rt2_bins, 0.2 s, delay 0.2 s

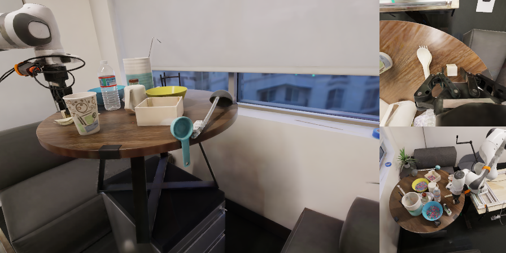R 388 223 28, 0 0 -100, 1 100 0, 53. Camera 95 -598 223, 73 57 -37, 60 -80 -6

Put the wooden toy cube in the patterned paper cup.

0 128 128 128 128 128 128 255
